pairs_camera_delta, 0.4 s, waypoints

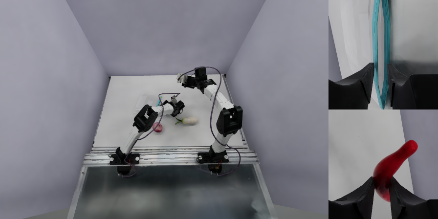R 164 -199 954, -53 -23 82, 20 -97 -14, 22. L -49 -11 1076, -54 -34 77, 57 53 63, 20. Camera 951, -2 -50 -87

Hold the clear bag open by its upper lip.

R: position x=+0 y=+0 z=+0 rotation rx=-0.1 ry=+0.0 rz=-0.1 grip=-13 | L: position x=+6 y=-13 z=-17 rotation rx=+0.3 ry=+0.0 rz=+0.5 grip=+13
